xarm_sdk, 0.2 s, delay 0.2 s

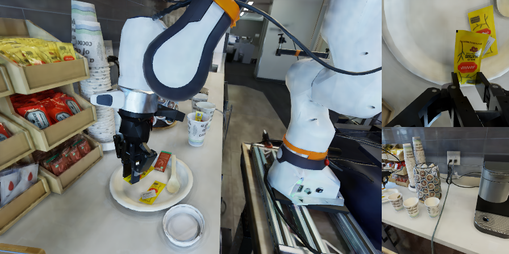R 454 192 67, 5 19 -98, -87 50 5, 28. Camera 282 516 393, 10 -88 -46, -98 -16 9
arm.set_servo_cartesian([454.1, 191.7, 67.3, 177.2, 11.0, -120.4])
arm.set_gripper_position(276)

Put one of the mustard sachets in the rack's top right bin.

arm.set_servo_cartesian([467.3, 183.1, 96.6, 178.0, 14.2, -122.6])
arm.set_gripper_position(2)
